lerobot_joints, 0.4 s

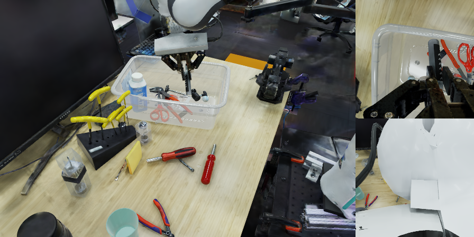R joints -11 5 2 -120 -9 120 68, 523 -110 222, -13 -13 -98, 95 28 -16, 16. Camera 294 579 690, 26 -70 -67, -94 -35 0
{"j1.pos": -10.9, "j2.pos": 5.1, "j3.pos": 2.2, "j4.pos": -120.5, "j5.pos": -8.8, "j6.pos": 120.3, "j7.pos": 67.8, "grip.pos": 19}

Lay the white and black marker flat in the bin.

{"j1.pos": -15.8, "j2.pos": 16.3, "j3.pos": -1.5, "j4.pos": -119.1, "j5.pos": -5.6, "j6.pos": 124.5, "j7.pos": 65.6, "grip.pos": 0}
